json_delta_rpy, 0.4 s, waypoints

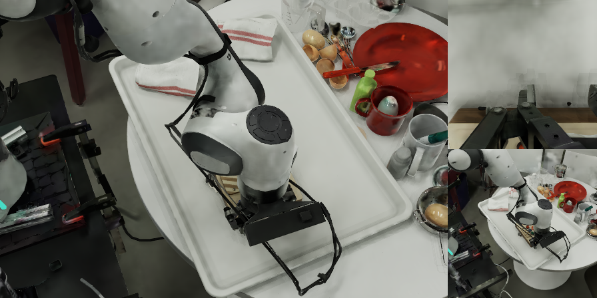R 462 -276 31, 0 0 -100, -100 7 0, 50. Camera 201 -725 1060, 22 52 -83, 92 -39 0

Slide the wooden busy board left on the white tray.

{"arm": {"position": {"x": 14.0, "y": 57.1, "z": -5.6}, "rotation": {"roll": 0.0, "pitch": -0.2, "yaw": 0.3}}}
